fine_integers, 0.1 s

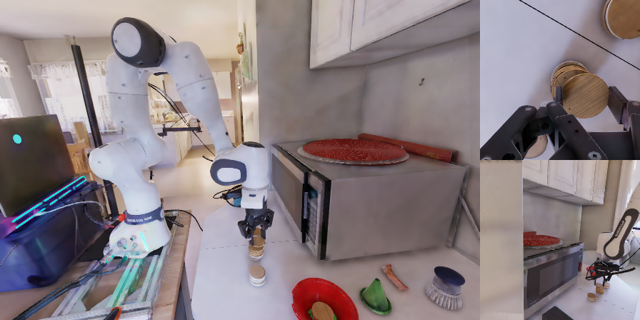R 396 -68 62, 2 1 -100, 86 50 2, 50. Camera 320 -645 523, 5 96 -28, 100 -6 -5
39582,-6828,6162,15608,27131,243,4983

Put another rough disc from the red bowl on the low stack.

38758,-7420,5446,15809,27187,-18,3491
